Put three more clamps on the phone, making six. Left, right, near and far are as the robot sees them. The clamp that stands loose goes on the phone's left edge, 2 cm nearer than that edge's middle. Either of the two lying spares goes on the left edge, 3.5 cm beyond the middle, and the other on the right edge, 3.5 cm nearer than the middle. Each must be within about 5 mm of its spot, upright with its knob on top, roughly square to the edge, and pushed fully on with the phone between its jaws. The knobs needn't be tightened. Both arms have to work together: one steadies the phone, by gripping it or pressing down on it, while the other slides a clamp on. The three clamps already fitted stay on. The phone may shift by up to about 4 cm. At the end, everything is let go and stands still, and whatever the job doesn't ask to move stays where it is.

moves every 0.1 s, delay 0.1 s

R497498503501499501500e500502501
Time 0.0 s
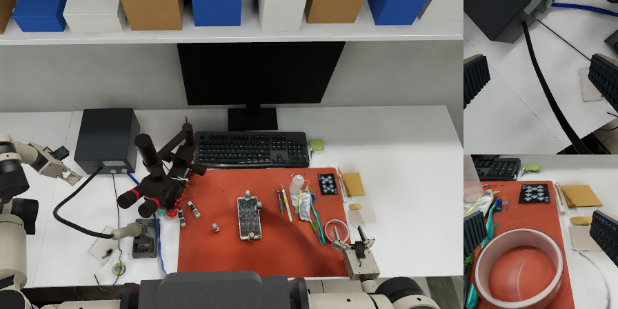C563 R596780326495536593600502505077e598742188 L378727350501597526576516437075e345701311

R490491510504498502500e500507505
R479480519509496504500e501514511
R467471527513493506500e502520517
R457462532516489507500e502526523
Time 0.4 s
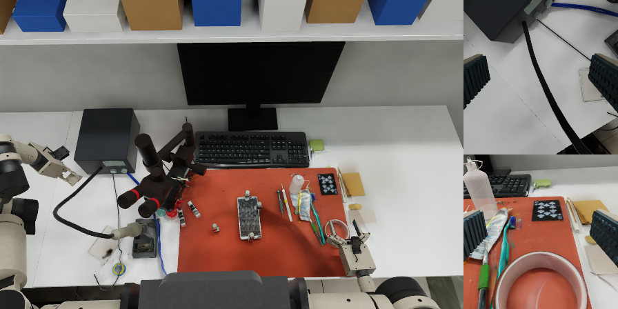C563 R587772333487524596599508512077e598747193 L378727350501597526576516437075e345701311

R447452533518486509500e503529530
R437444529520483510500e502531536
R427439522521479510500e502532542
R419437512520475509500e503531549
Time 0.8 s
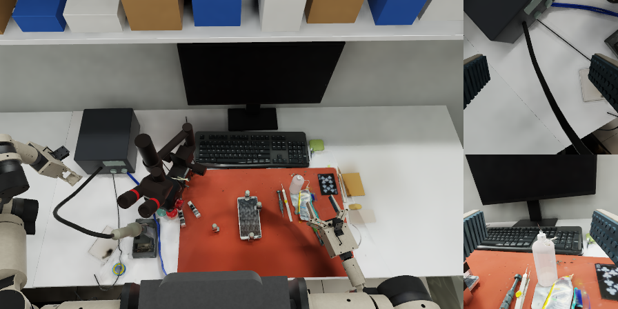C563 R564752344464496593592515536077e598758206 L378727350501597526576516437075e345701311

R414440500519472506500e503529556
R412447488518469503500e503525561
R412458476516466500500e503520566
R416472466513465495500e503514570
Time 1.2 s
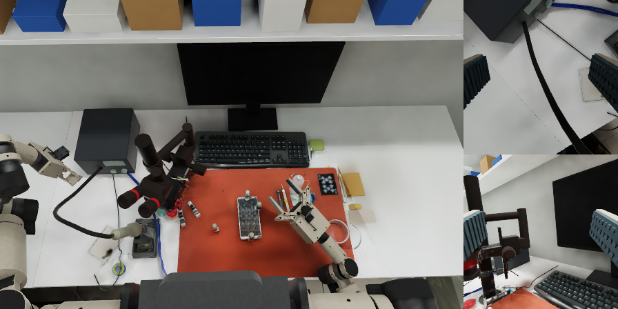C563 R525728339429470563564507576077e598769230 L378727350501597526576516437075e345701311

R423490461510465489500e503507572
R433508460508467483500e503500573
R447524464505470478500e503493572
R462539473502474474500e503486570
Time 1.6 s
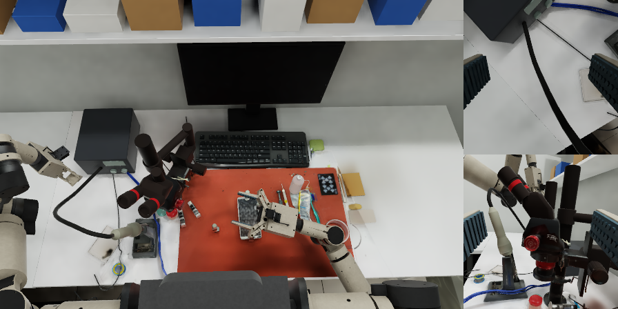C563 R494727321403481514516488598077e599771260 L378727350501597526576516437075e345701311

R478548485501480470500e503479566
R493552497500486468500e503474561
R507552510499491467500e503470556
R519548520499496467500e502467550
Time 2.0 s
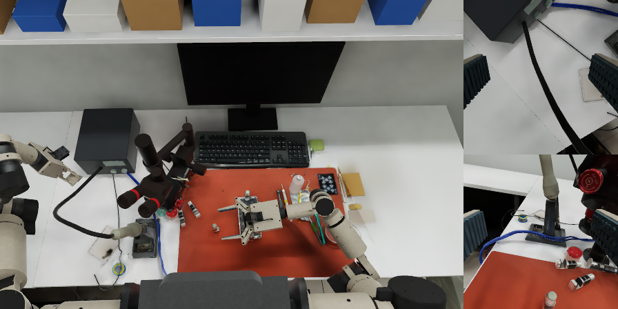C563 R487749315405527486482489598077e599762287 L378727350501597526576516437075e345701311

R528540528500501469500e502467543
R533531532500505472500e502468536
R535522533500507475500e502469530
R533514530500507479500e501472525
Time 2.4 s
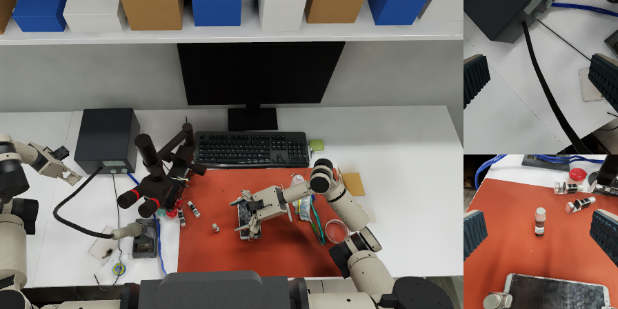C563 R499766327426566488482498598077e599749305 L378727350501597526576516437075e345701311

R529508525500507484500e501477518
R522504519501506488500e501484512
R512502512501504493500e500490507
R504500504e500496503
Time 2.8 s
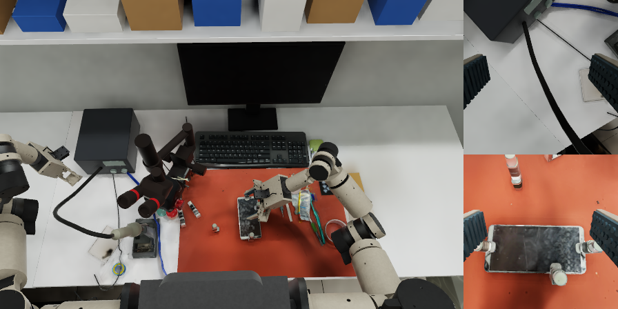C563 R510769337442581495491500600077e599740312 L378727350501597526576516437075e345701311

hold
hold
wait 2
L497503502500498499500e498502498
L490512507500491498500e491509494
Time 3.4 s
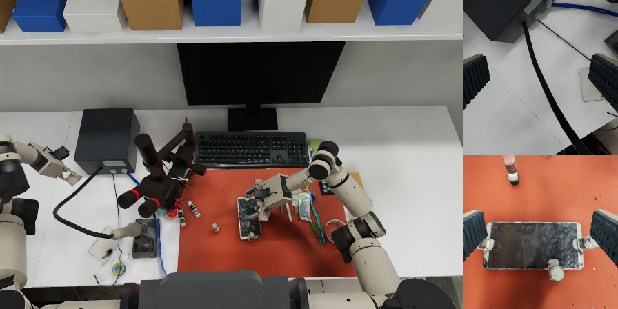C563 R510769337443582495491500600077e599740313 L378727351502597526577515438075e343702310

L478524513501482497500e482516488
L464535518502475497500e474522480
L449543520504470498500e468525472
L433548518506467501500e464524465
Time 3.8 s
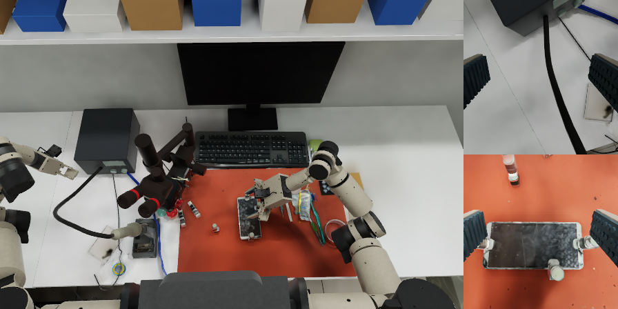C563 R510769337443582495491500600077e599740313 L366738357497596529592514464075e336708304

L419548514508466505500e463519459
L409543509510468509500e464512455
L404534503512473514500e466503453
L406523498513480517500e469494454
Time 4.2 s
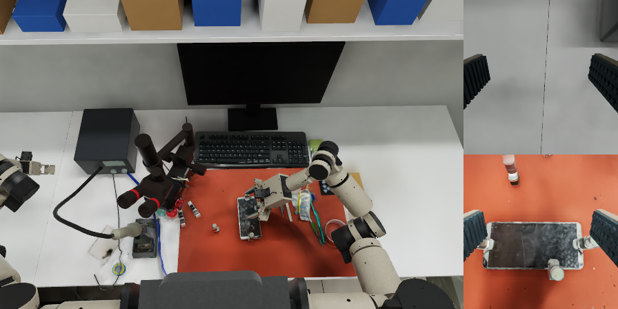C563 R510769337443582495491500600077e599740313 L330757363472589537596524514075e322714286

L416512496513487519500e474485459
L430503497511494520500e480478466
L449498500508501519500e485474474
L467496503506506516500e490473481
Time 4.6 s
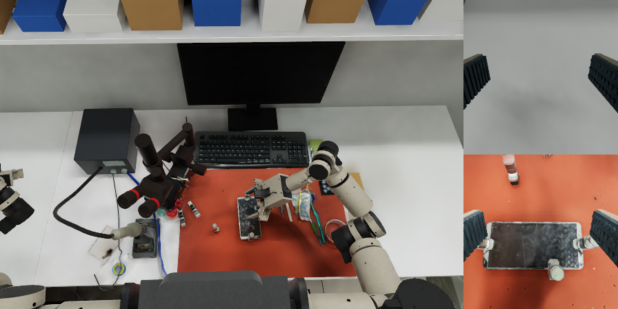C563 R510769337443582495491500600077e599740313 L295760362441566547581547535075e311706269

L482498505504509513500e493474487
L493501505501510510500e496478493
L500503503500509507500e499484497
L501503502500505503500e500490499
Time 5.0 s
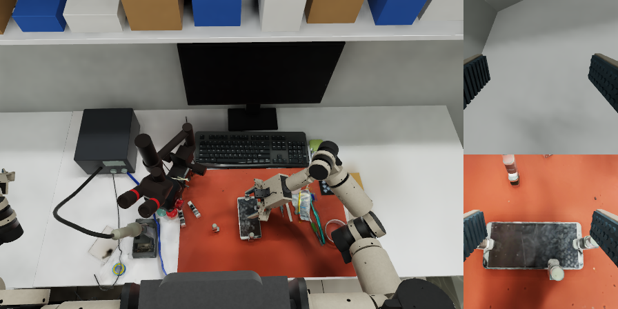C563 R510769337443582495491500600077e599740313 L291759364439555557577557527075e309698265

L500502500e500497501
hold
hold
hold
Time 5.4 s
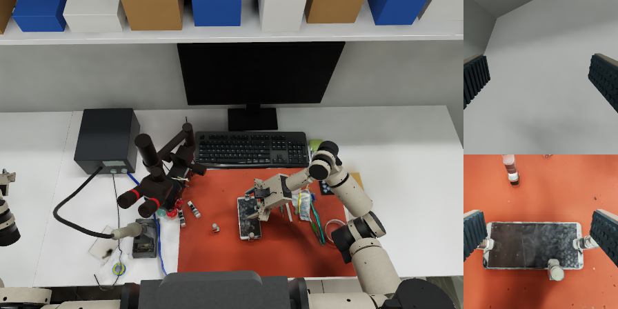C563 R510769337443582495491500600077e599740313 L291759365440554559577559525075e309696264

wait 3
L500500500500500501500e500503500
L499501500499502503500e500504500
L497501500498503506500e500504499
L495502498497504510500e500507499
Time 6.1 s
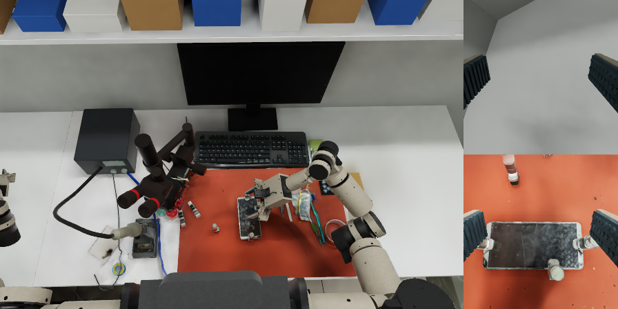C563 R510769337443582495491500600077e599740313 L290760364439553559576561523075e309697264

L495500500497506512500e500508497
L495502498496507514500e500509496
L495502497495508517500e500511495
L497502496494510519500e500512494
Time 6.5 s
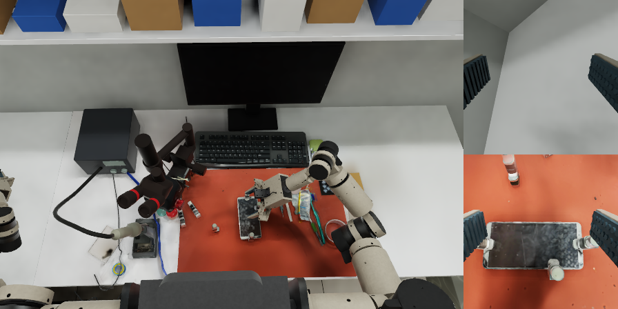C563 R510769337443582495491500600077e599740313 L288760364435543563561579510075e309701263

L499502495493511521500e500512492
L502503494493511523500e500513493
L505501493493512524500e500513491
L509500491492513525500e500512488
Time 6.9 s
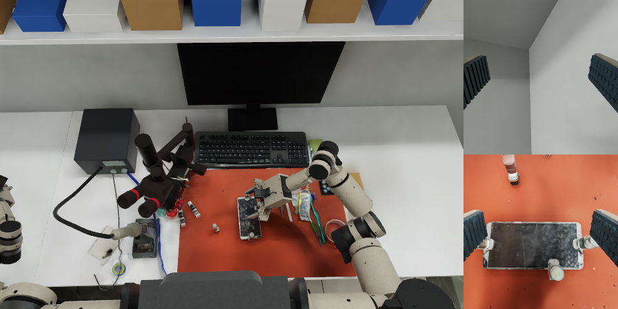C563 R510769337443582495491500600077e599740313 L289759363434529569535593494075e309706260

L514501489492513526500e500511487
L518501488493514527500e500511487
L523501486494515527500e500509485
L528502483493515527500e500508484
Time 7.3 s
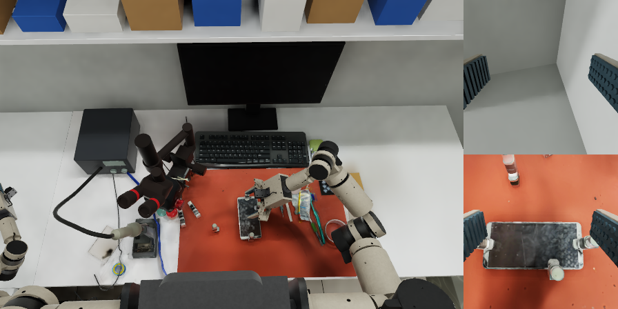C563 R510769337443582495491500600077e599740313 L296758359442513580493598479075e309710254

L532502480494515527500e500506483
L536502477495516527500e500505483
L539502475496516526500e500502483
L542502471497516525500e500501483
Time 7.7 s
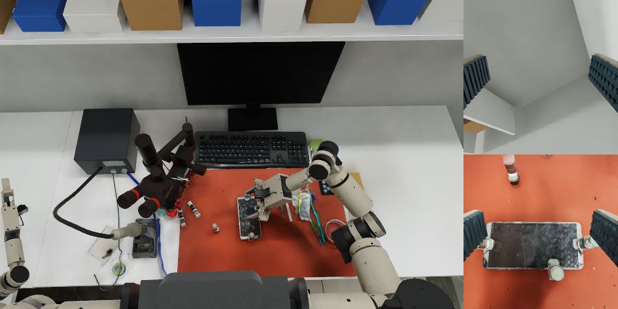C563 R510769337443582495491500600077e599740313 L312758351461500592449583478075e309712247

L544502469498516524500e500499483
L544502467498516522500e500497484
L544501465499516520500e500495485
L544502462500516519500e500495487
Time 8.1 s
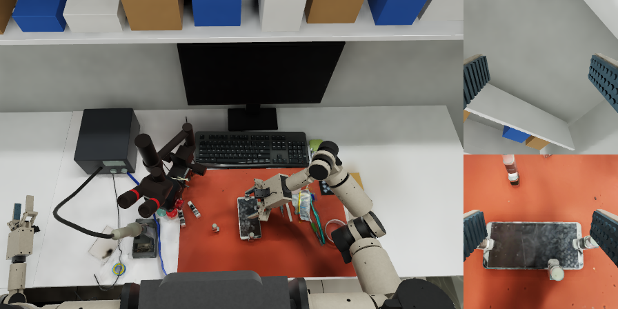C563 R510769337443582495491500600077e599740313 L334758337489494599417556495075e310711240

L541500462501515517500e500495488
L538499463501514515500e500494489
L535499464502513513500e500494491
L531498466502512511500e500495492
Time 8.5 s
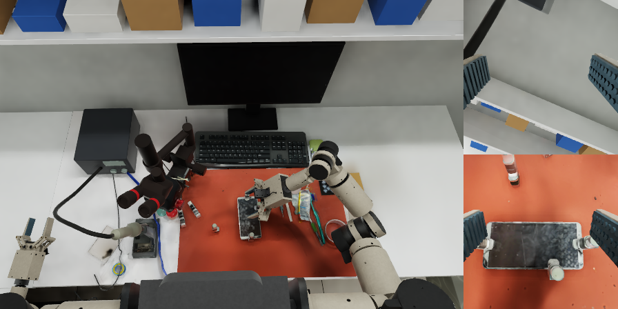C563 R510769337443582495491500600077e599740313 L350758324510493599408537512075e310709236

L526497470502510509500e500494493
L522497473502509507500e500495495
L517497478502507506500e500495496
L512498484501505504500e500497497
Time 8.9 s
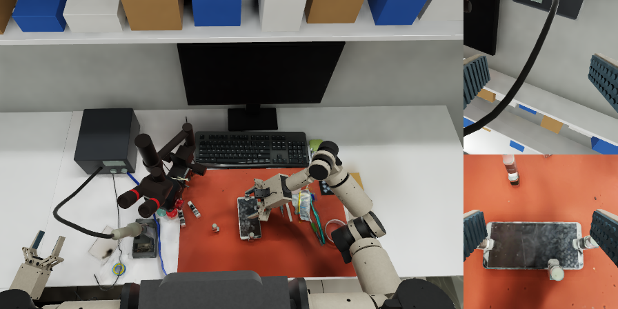C563 R510769337443582495491500600077e599740313 L363756311527493596407524528075e310707234

L506498491501503502500e500498498
L502499496e500499499
hold
hold
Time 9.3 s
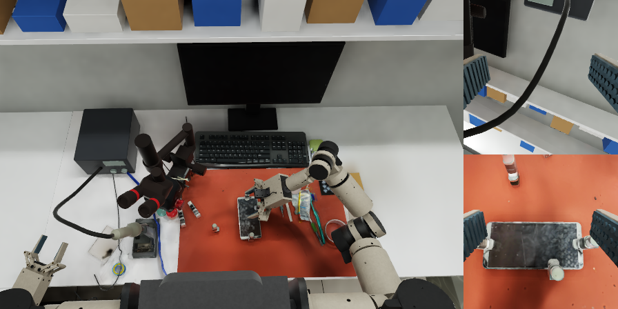C563 R510769337443582495491500600077e599740313 L364756309530493595407522531075e310707233

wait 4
L506503500499501501500e500501502
L522512500498505505500e500505510
L542523498497511508500e501512519
L561530493496516510500e504520525
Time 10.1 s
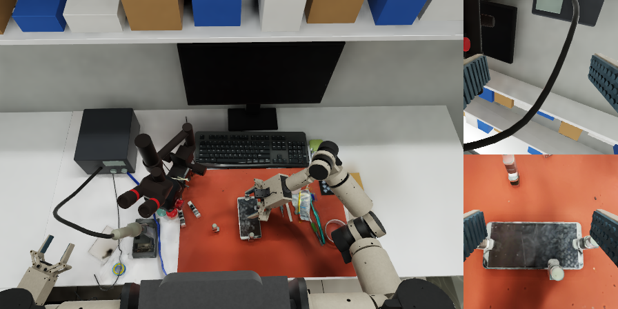C563 R510769337443582495491500600077e599740313 L374761309539497592409516538075e311711238

L577533485496518510500e508529525
L587528478499519509500e513538522
L593522469500519506500e518545514
L591511466501516503500e522548505
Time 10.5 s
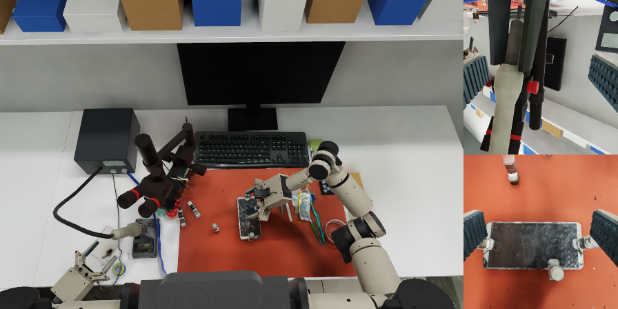C563 R510769337443582495491500600077e599740313 L406772303560506580420505560075e314722246

L583499467502513501500e525547495
L572490471503509500500e525541488
L557486478503505499500e524535484
L540486485502503498500e519525484
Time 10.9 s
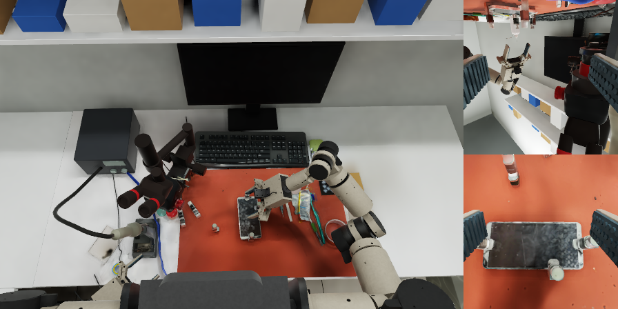C563 R510769337443582495491500600077e599740313 L440772291573505568432500573075e324740245

L522491493e511513489
L508497498e504504496
hold
hold
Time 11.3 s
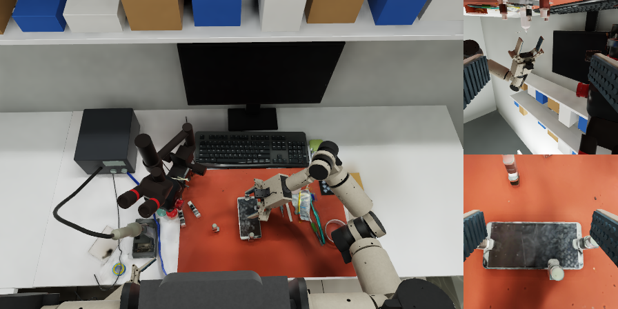C563 R510769337443582495491500600077e599740313 L449768288574503567433500574075e329746241

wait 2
R496500498
R492501496
R490502494500501499487
R489502493500502499487
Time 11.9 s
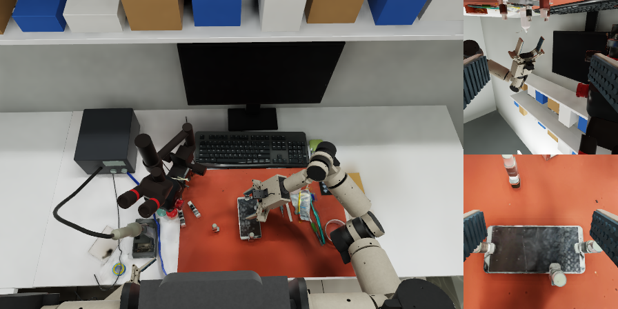C563 R508770336443582496492500600074e597740313 L449769288574503567433500574075e329746241

R488501492500501499489e486506497
R488501492e484506496
R491500495500501500500
R492501495500502500486
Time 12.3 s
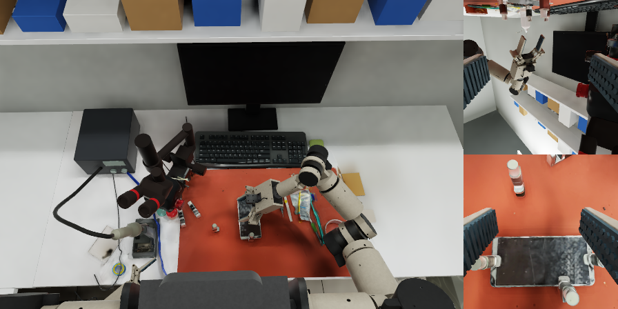C563 R504770333444583497494500600064e593741312 L449769288574503567433500574075e329746241

R490502493500501500486
R489502493500501499489
R489501493
R490501493e485505496
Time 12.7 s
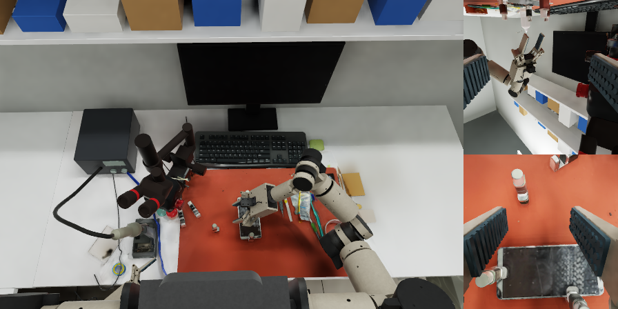C563 R500771331445583498496500600050e589742311 L449769288574503567433500574075e329746241

R491501494500501499500e485505495
R490500494
R495500497
R496501498500501500490
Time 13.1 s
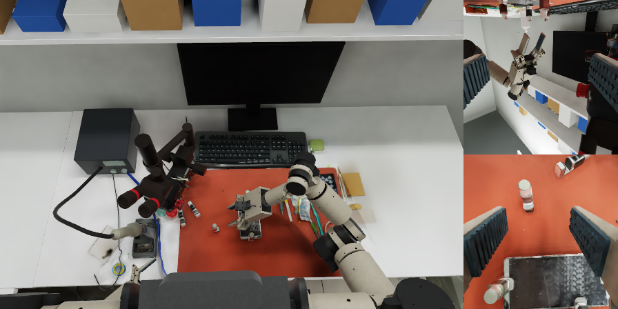C563 R496771328446584499497500600050e585743310 L449769288574503567433500574075e329746241

R494501497500501500490
R494501496500500500492
R495501496
R495500497499501500500
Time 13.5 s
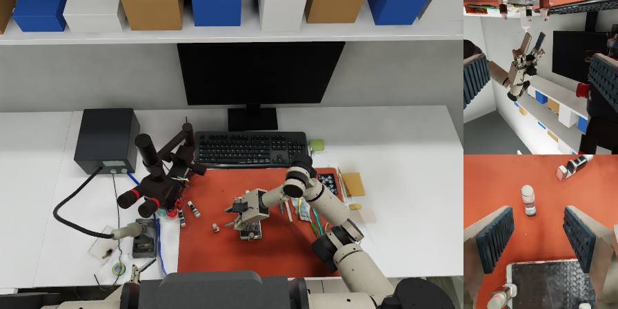C563 R494771327446584499498500600041e583743309 L449769288574503567433500574075e329746241

R495500497
R496501497
R497501498
R497500498500500499500e493502497
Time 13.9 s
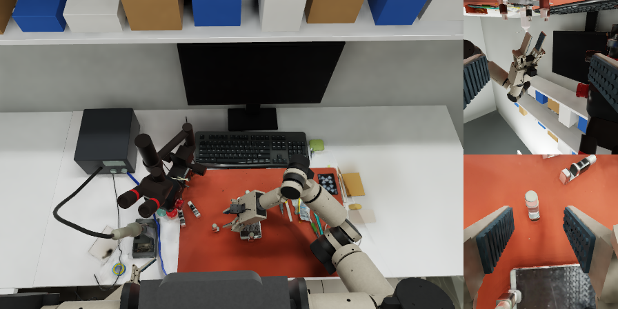C563 R492772326446584499499500600041e582743309 L449769288574503567433500574075e329746241

R497500498e493502497
R496500498
R498501498
R498500498
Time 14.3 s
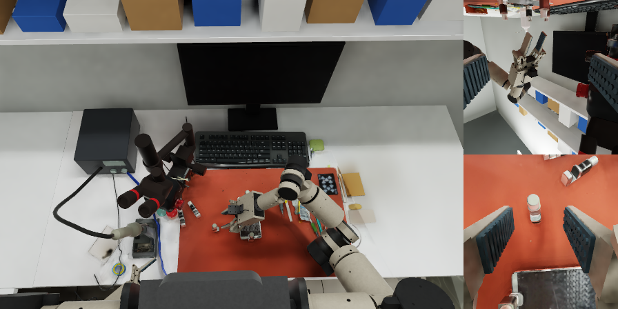C563 R491772325446584499499500600041e580743308 L449769288574503567433500574075e329746241

R498500499500501500500
R498501499
R498501498
R498500498
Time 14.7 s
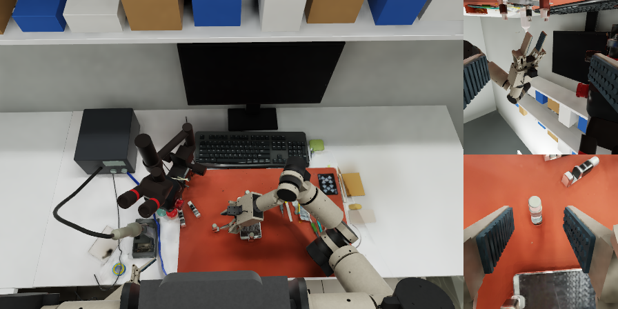C563 R490772325447585500500500600041e579744308 L449769288574503567433500574075e329746241

R498500499
R498500499
R498500499
R498500499
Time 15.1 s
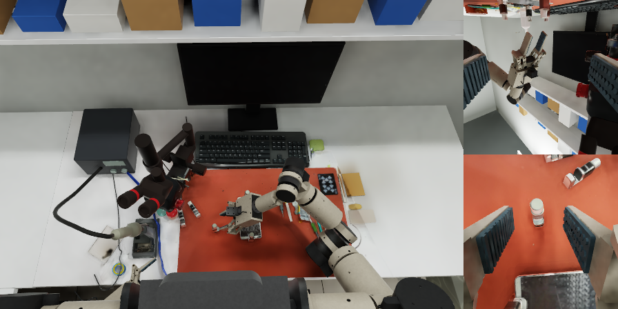C563 R490772324446584500500500600041e579744308 L449769288574503567433500574075e329746241

R498501498
R498501499
hold
hold
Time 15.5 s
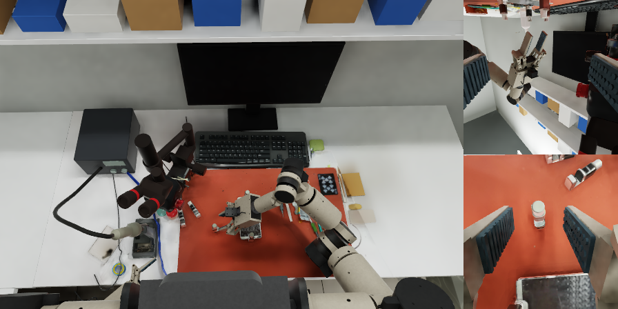C563 R489772324446584500500500600041e578744308 L449769288574503567433500574075e329746241

hold
R499501500
R498503500
R496507500
R494510500
R493511499
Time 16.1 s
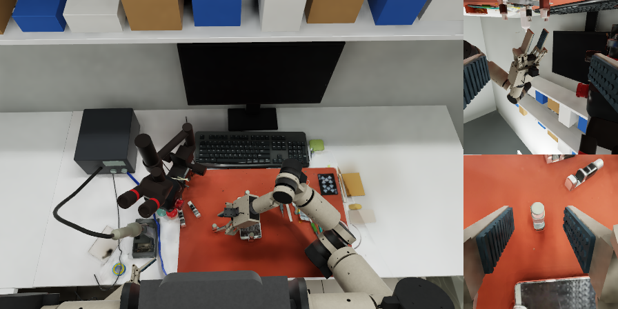C563 R487775324446584500500500600041e577745307 L449769288574503567433500574075e329746241

R493511499
R494510500
R497506500
R497505500
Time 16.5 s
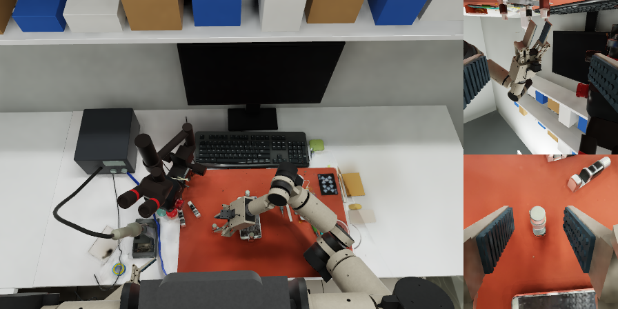C563 R485778324446584500500500600041e577746305 L449769288574503567433500574075e329746241

R496507500e501498502
R495507500e502498502
R497506501
R498504500
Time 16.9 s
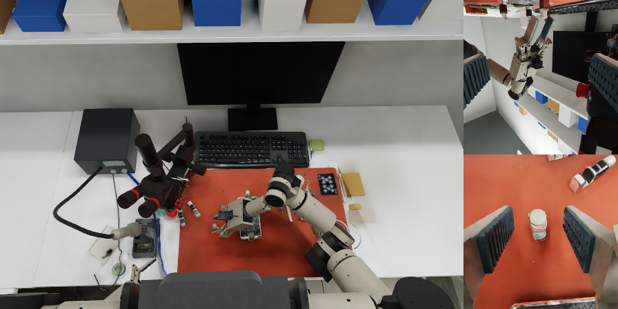C563 R483781324446584500500500600041e577746305 L449769288574503567433500574075e329746241

R499502500
hold
R500501500500501499491
R500501500500501499491
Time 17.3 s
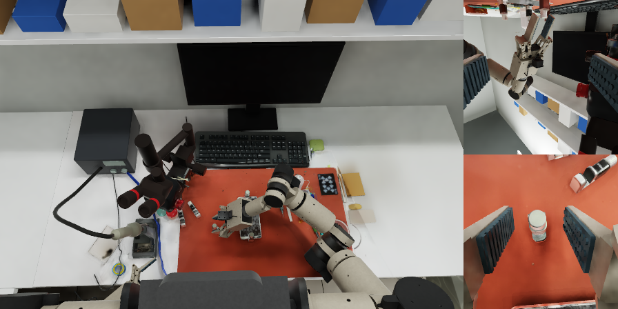C563 R483782324447585500500500600040e577746305 L449769288574503567433500574075e329746241

R499500500500500500481
R500500500500500500481
R500500500500500500482
R500500500500500500486
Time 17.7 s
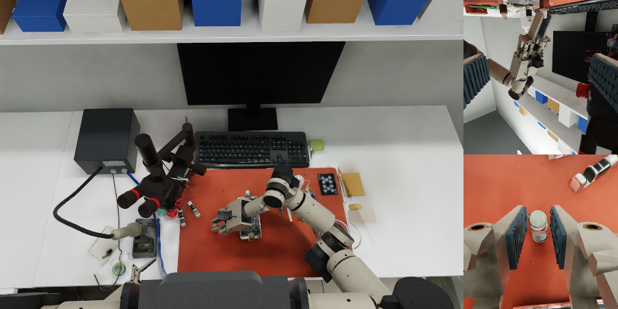C563 R483782324447585500500500600014e576746305 L449769288574503567433500574075e329746241

R500500500500500500489
R500500500500500500489
R500500500500500500494
R500500500500500500494
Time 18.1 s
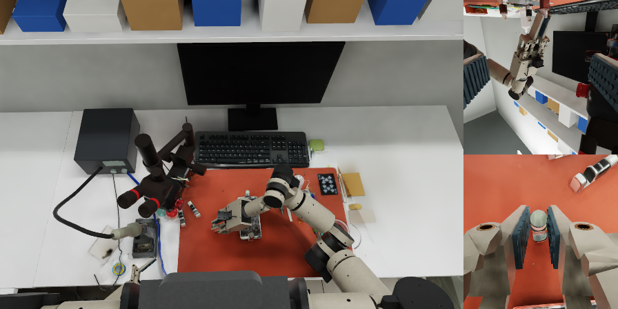C563 R483782324447585500500500600014e576746305 L449769288574503567433500574075e329746241

R500498500500500500494
R500496500
R500493500
R500490500
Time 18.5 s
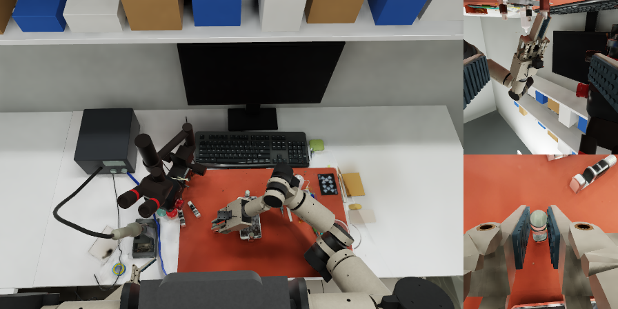C563 R483780324447585500500500600014e576745306 L449769288574503567433500574075e329746241

R499489500
R499489500
R500491500e502493506
R500494500e503494505
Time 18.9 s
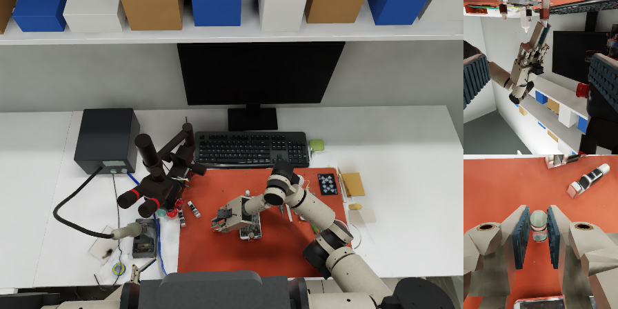C563 R483776323447585500500500600014e575743307 L449769288574503567433500574075e329746241

R501498501
hold
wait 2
R504500501
R508500502
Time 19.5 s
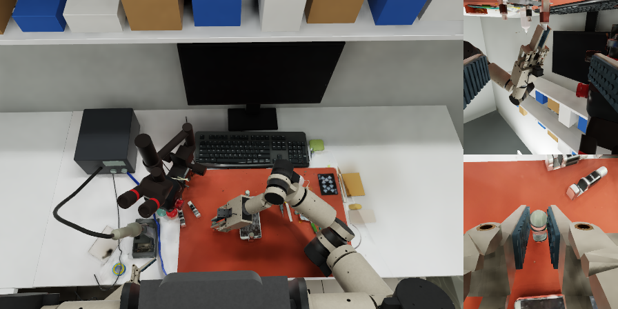C563 R484775324447585500500500600014e577742309 L449769288574503567433500574075e329746241

R511500504
R513500505
R513500504
R513500504
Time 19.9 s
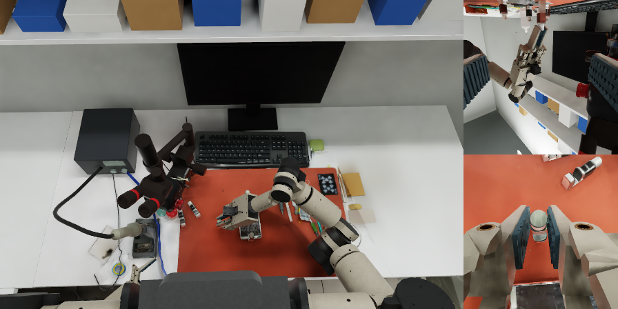C563 R488775325447585500500500600014e580742309 L449769288574503567433500574075e329746241

R508500503
R508501503 Le498498493
R512502503 Le498498492
R513503504
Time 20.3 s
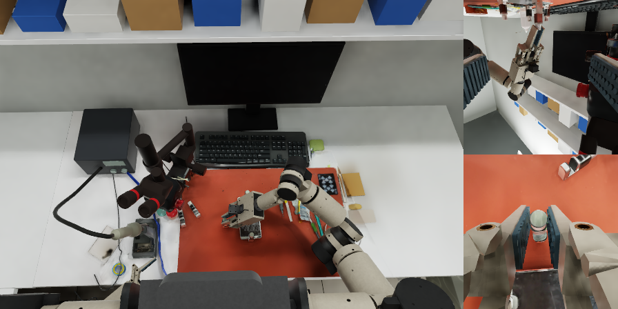C563 R492775327447585500500500600014e583743309 L449769288574503567433500574075e329746239

R513503504
R509502503
R508505503e502508494
R509509502e503511492
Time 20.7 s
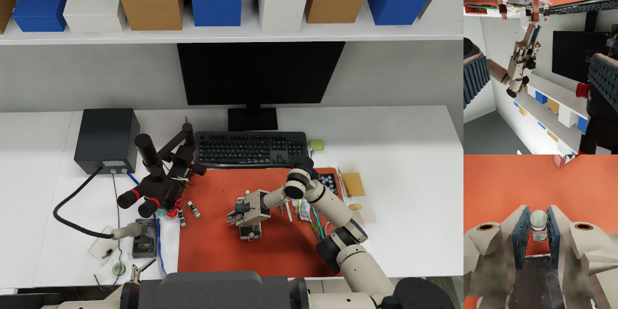C563 R498777329447585500500500600014e587745308 L449769288574504567433500574075e329746239

R507508501
R504508501 L502500501e500499493
R501509500 L503501502e501500493
R501507500 L506502505499500501490
